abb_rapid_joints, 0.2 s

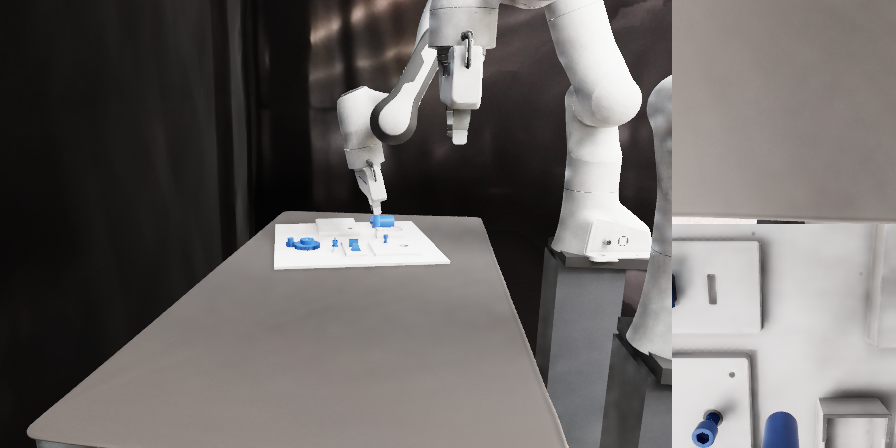R joints 0 20 -3 -132 -4 141 31, 481 -284 89, -21 -5 -98, 24 -97 0, 15. L joints 1 -38 0 -159 -1 121 45, 331 255 315, 1 -2 -100, 3 -100 2, 78. Camera 381 1052 374, 14 -96 -23, -99 -15 0
T_ROB_R: MoveAbsJ [-0.4,20.5,-3.0,-132.0,-3.8,140.8,30.9], vmax, fine, tool0;
T_ROB_R: g_MoveTo 14.9;
T_ROB_L: MoveAbsJ [0.8,-38.3,0.4,-159.0,-0.9,121.2,45.1], vmax, fine, tool0;
T_ROB_L: g_MoveTo 78.0;

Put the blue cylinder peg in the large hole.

T_ROB_R: MoveAbsJ [0.5,18.2,-2.3,-136.1,-3.9,142.5,32.8], vmax, fine, tool0;
T_ROB_R: g_MoveTo 11.0;
